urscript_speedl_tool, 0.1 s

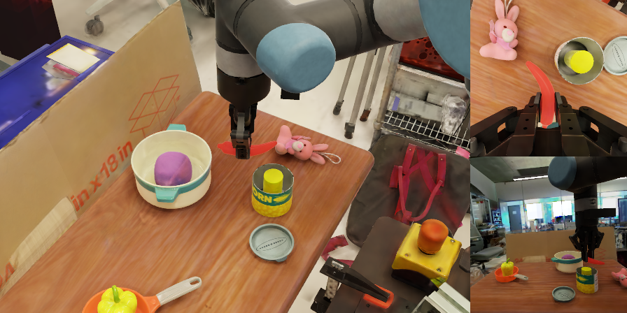R 13 648 661, 1 100 -1, -10 -1 -99, 16. Camera 730, 0 72 70, 100 0 0

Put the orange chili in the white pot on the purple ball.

speedl(in_tool([0.000, 0.000, 0.000, 0.00, 0.00, 0.00]), a=5)
rq_move(255)
